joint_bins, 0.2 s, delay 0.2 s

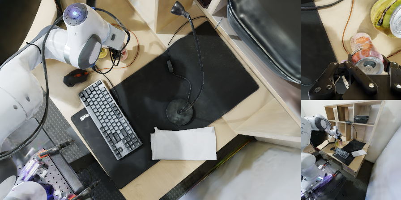R joints 25 43 -1 -86 -10 138 45, 696 289 107, 18 -5 -98, 27 96 0, 65. Camera 621 -42 989, 6 8 -100, 80 -60 0

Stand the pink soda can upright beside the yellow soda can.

128 130 128 128 127 129 129 189
